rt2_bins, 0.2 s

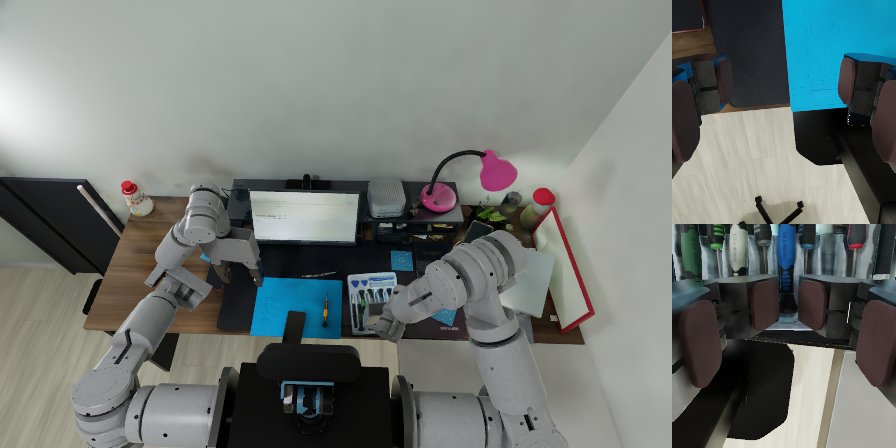R 369 -198 17, 17 2 -98, 7 -100 -1, 20. L 440 270 207, 0 0 -100, -13 -99 0, 98. Camera -104 -39 1334, 57 1 -82, 3 -100 1

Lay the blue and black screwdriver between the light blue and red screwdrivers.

0 128 129 128 128 128 128 210 128 128 128 128 128 128 17
